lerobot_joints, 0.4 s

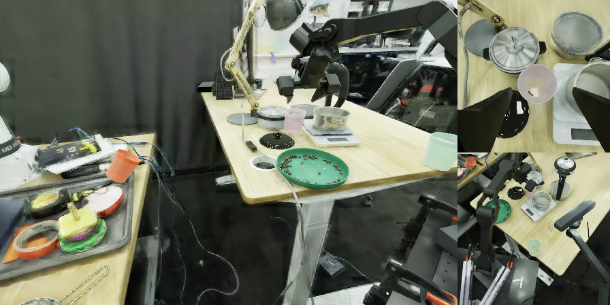R joints 23 126 117 -51 17 25, 519 164 132, 56 -8 -82, -12 -99 1, 82. Camera -156 554 337, 86 -18 -48, -21 -98 -2
{"j1.pos": 22.6, "j2.pos": 125.6, "j3.pos": 117.0, "j4.pos": -51.0, "j5.pos": 16.5, "j6.pos": 24.8, "grip.pos": 95}

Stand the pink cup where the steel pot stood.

{"j1.pos": 23.6, "j2.pos": 127.1, "j3.pos": 119.5, "j4.pos": -52.2, "j5.pos": 18.1, "j6.pos": 28.7, "grip.pos": 100}
